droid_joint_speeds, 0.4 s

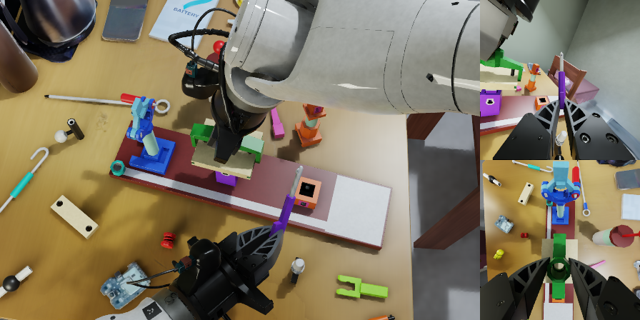R joints 23 -88 -42 -82 100 38 20, 422 97 172, 6 27 -96, 99 -17 1, 32. L joints 137 -76 -79 -131 -17 12 -22, 287 13 154, 73 -65 -21, -56 -74 37, 12. Camera 92 42 834, 40 4 -91, 11 -99 0

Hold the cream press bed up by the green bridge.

[0.06, -0.03, 0.00, 0.01, 0.01, 0.05, 0.05, 1.00, 0.00, 0.00, 0.00, 0.00, 0.00, 0.00, 0.00, 1.00]
